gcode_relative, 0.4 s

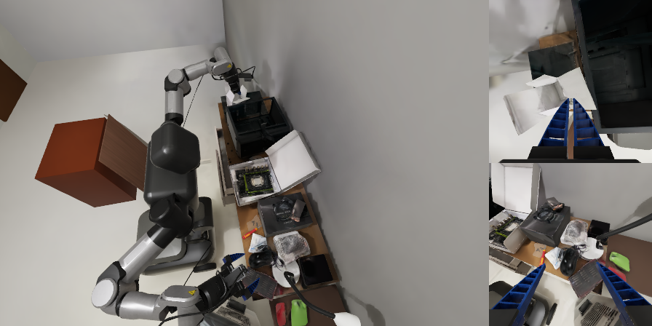R 245 -422 200, 75 30 -59, 37 -93 0, 102. L 393 577 243, 32 13 -94, -7 -98 -16, 7. Camera 219 -460 1120, 10 50 -86, 98 -20 0

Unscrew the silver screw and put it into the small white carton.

T2 G91 G1 X1.8 Y76.4 Z-50.4 A2.6 B2.0 C4.1 S0.0
